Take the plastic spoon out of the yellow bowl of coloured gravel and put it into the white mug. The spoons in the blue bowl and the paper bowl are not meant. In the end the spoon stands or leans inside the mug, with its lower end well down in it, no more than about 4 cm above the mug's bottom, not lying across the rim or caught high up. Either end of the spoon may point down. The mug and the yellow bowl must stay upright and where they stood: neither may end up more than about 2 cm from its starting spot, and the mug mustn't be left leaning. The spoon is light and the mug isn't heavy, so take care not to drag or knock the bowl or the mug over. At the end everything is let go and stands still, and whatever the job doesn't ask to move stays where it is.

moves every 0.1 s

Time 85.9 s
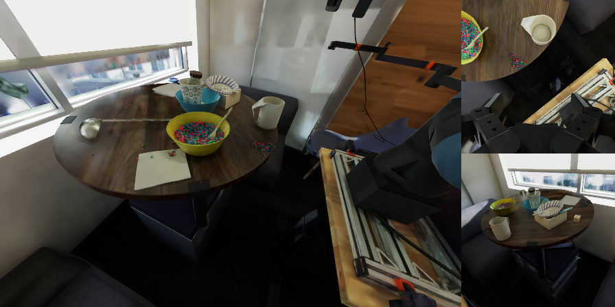C543 R559492344499600504588499547085

R494505502499504500492
R488510503498507500492
R471523508495516500485
R459532511492523501492
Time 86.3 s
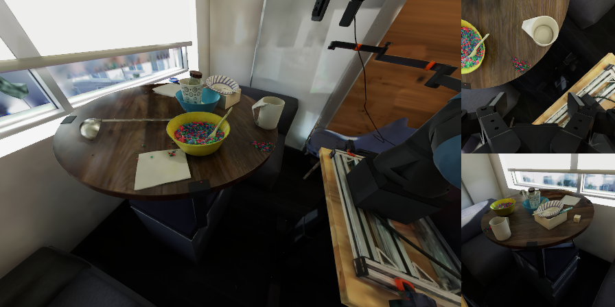C543 R555495346499600502592501539077

R447543514490530501486
R444546513490532501492
R442549513490533500486
R443550513489534500492
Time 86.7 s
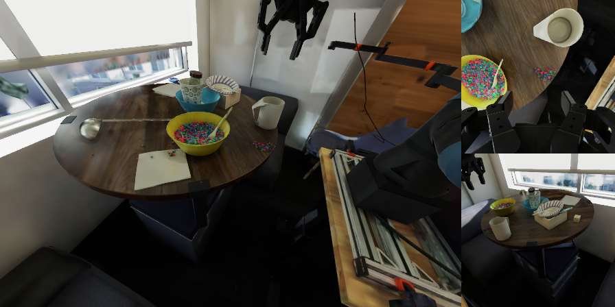C543 R534511351495599490600505499062

R445551512489533500485
R446553511489533500492
R455549506491529500485
R464545503492525500492
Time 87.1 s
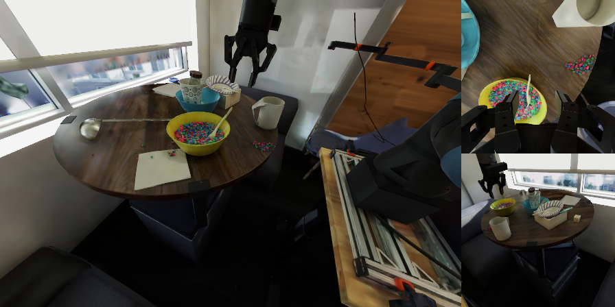C543 R513532356488597480589502455044

R480532499495517500493
R489524498496511500500
R498512497498505500500
R500507497
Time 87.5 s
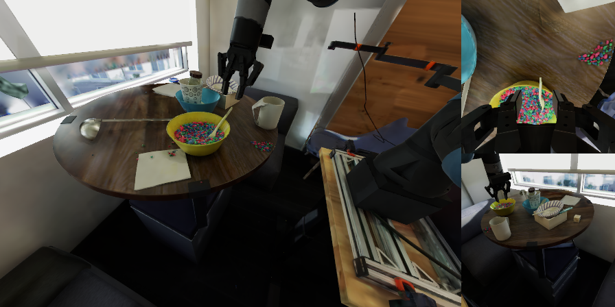C543 R509539356484596478582501443040

R502503498
R501502499
R501502499
R501502499
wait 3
R500504499
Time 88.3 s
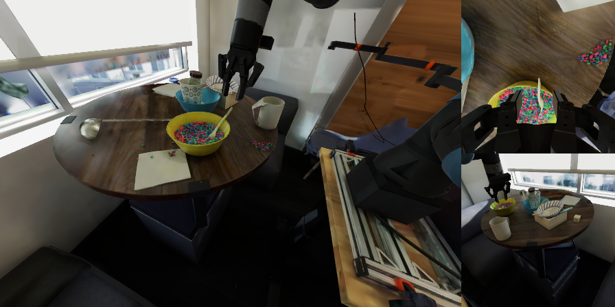C543 R509539356484596477582500443040

R500509498
R499518495
R498524494
R497525493
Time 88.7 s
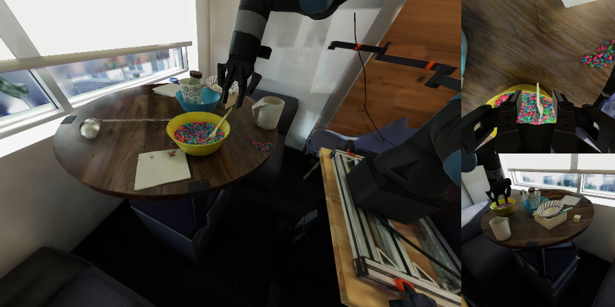C543 R508546354484596477582500443040

R497522494
R497515496500500500460
R498510497500500500460
R499504498500500500461
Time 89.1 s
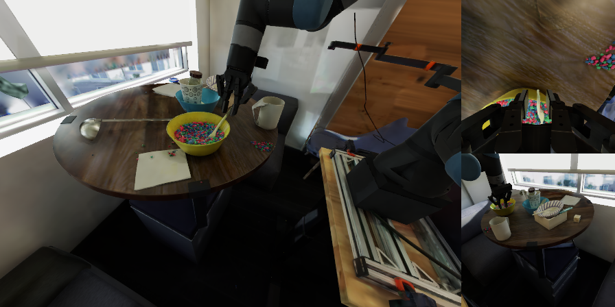C543 R508551353484596477582500443025

R500502498500500500476
R500500499500500500490
hold
hold
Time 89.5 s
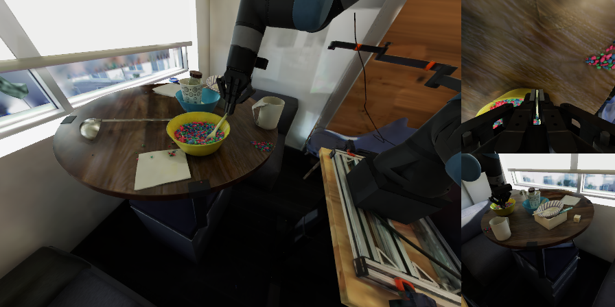C543 R508551353484596477582500443003

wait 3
R501495501
R502490503
R506476507503500498497
R508465510506500496497
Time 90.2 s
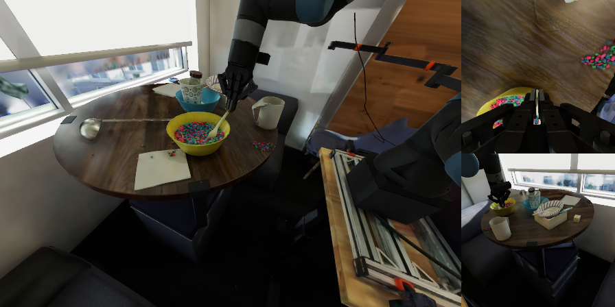C543 R509547354486597479582499443003

R514449516513500492497
R518442519518500489497
R527437523524500485497
R532438524526500483497
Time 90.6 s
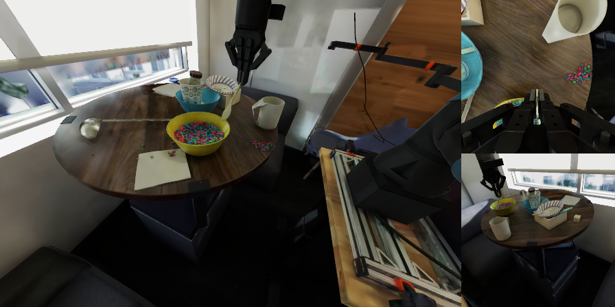C543 R517527360502600502582499443003

R540445528526500483497
R545451530525500484497
R545466529520500488497
R541477526516500490497
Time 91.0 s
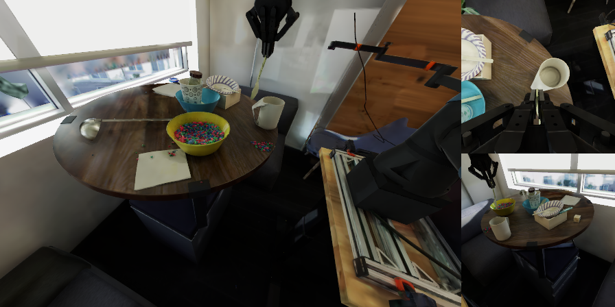C543 R532512369520594528582499443003

R529490519509500495497
R520494514505500497497
R509497507
R504498503
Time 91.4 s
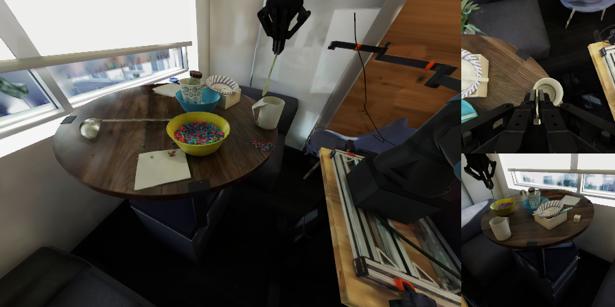C543 R540510375525590535582499443003

R501498501
R501498501
R500498501
R500498501
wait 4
R504499503
R508499506
R519500513
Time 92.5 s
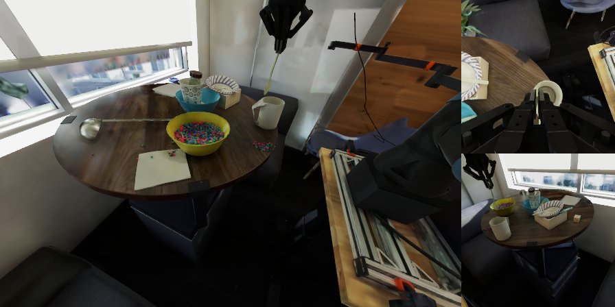C543 R542509376525590536582500443003

R527502519
R525517517
R518532512
R508545505
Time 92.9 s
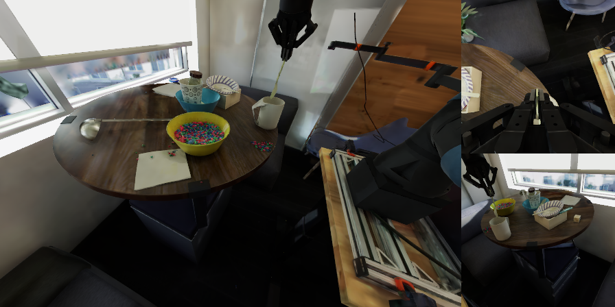C543 R550516382525590536582500442003

R504547502
R500546499
R501544499
R500537499
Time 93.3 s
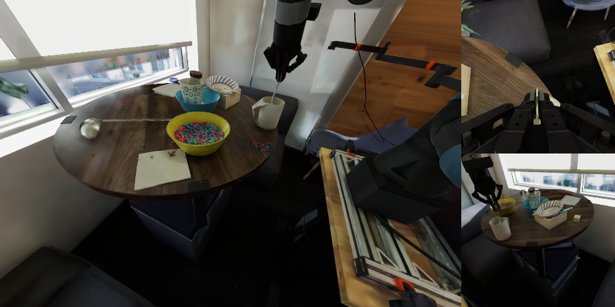C543 R550530382525590536582500442003

R500531499
R500520499
R501515498
R501508498
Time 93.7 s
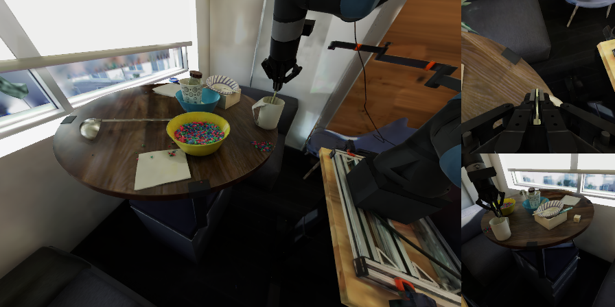C543 R551538382525590536582500442003

R500505498
R500503499
R500503499
R500503499
R500503499
R500502499
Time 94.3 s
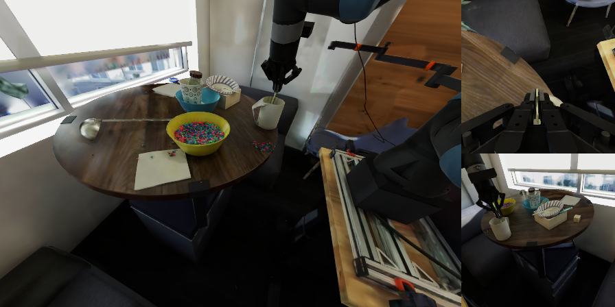C543 R551539382525590536582500442003

hold
R500501499500500500537
R500500499500500500537
R500500500500500500537
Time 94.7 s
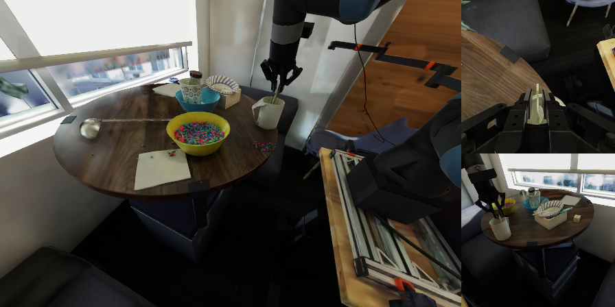C543 R551539382525590536582500442021

R500499500500500500525
R499496500500500500513
R499493499
R498484498
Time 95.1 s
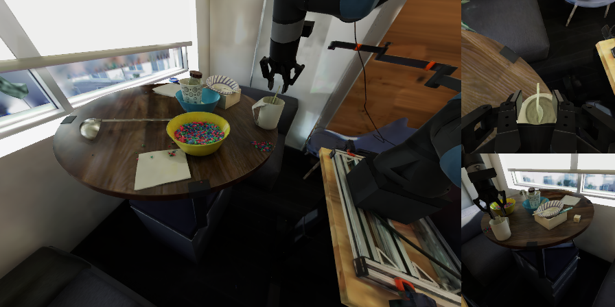C543 R551539382526590535582499442040

R497478496
R495468495
R494462494
R494459494
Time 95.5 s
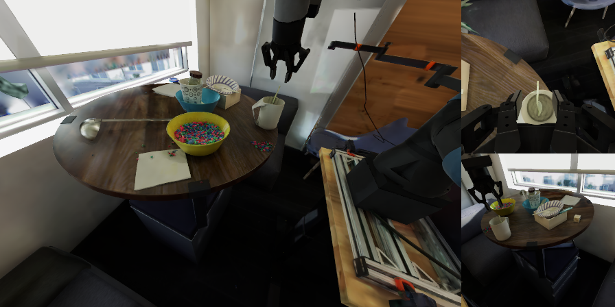C543 R549527379526590535582499442040

R495461494
R496472495
R497480497
R499490499
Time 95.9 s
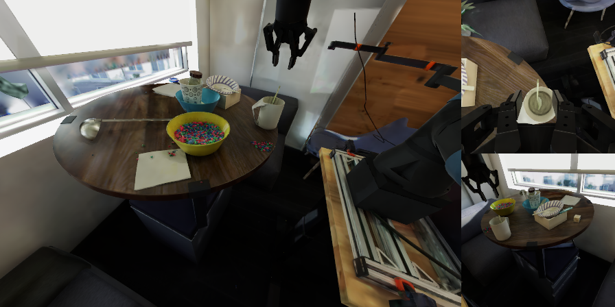C543 R548519378526590535582499442040

R500493500
R500497500
R500497501
R500497501
R500498501
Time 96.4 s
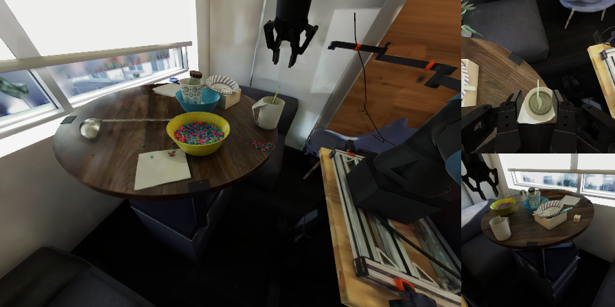C543 R548518378525590535582499442040

hold
hold
hold
hold
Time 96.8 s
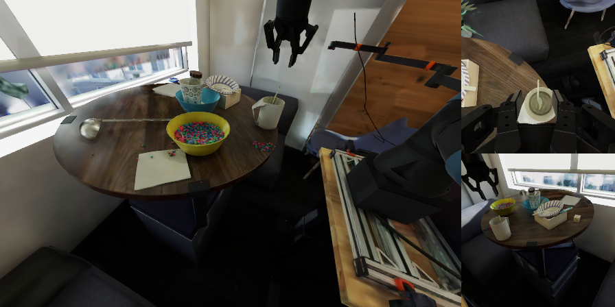C543 R548518378525590535582500442040

hold
hold
hold
hold
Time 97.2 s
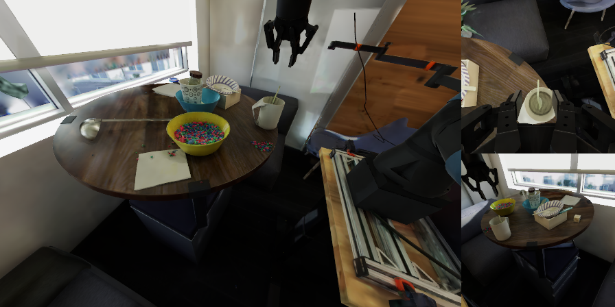C543 R548517378525590535582500442040

hold
hold
hold
hold
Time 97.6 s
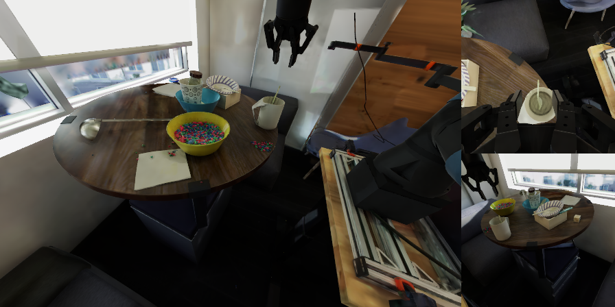C543 R548517378525590535582500442040

done
